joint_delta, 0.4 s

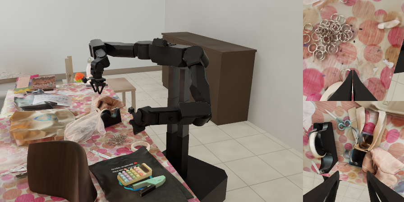R joints -88 65 97 -126 -102 -69 68, 450 -310 190, 4 -1 -100, -16 -99 0, 47. L joints 44 -30 -50 79 54 -64 -65, 525 94 59, -6 -50 -86, -99 15 -1, 1. Torso joints 80. Base. Camera 1556 1134 778, -70 -63 -34, -67 75 0

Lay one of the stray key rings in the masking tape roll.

R500500500500500500500501 L521483504445485445522499 B500500500
